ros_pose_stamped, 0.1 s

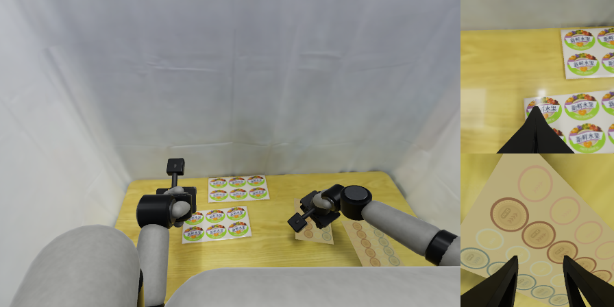R 433 -204 15, 7 -8 -99, 85 52 2, 41. L 446 210 135, 65 0 -76, 1 -100 0, 0. Base. Camera 63 64 704, 70 1 -71, 0 -100 -1
right_pose: {position: {x: 0.4333, y: -0.2041, z: 0.0148}, orientation: {x: 0.488, y: 0.871, z: -0.017, w: 0.052}}
right_gripper: {position: 0.0413}
left_pose: {position: {x: 0.4463, y: 0.2100, z: 0.1346}, orientation: {x: 0.939, y: 0.004, z: 0.344, w: 0.000}}
left_gripper: {position: 0.0000}
base: {forward: 0.0000, left: 0.0000, turn_left: 0.000}

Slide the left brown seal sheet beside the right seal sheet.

right_pose: {position: {x: 0.4084, y: -0.2064, z: 0.0147}, orientation: {x: 0.456, y: 0.888, z: -0.018, w: 0.056}}
right_gripper: {position: 0.0421}
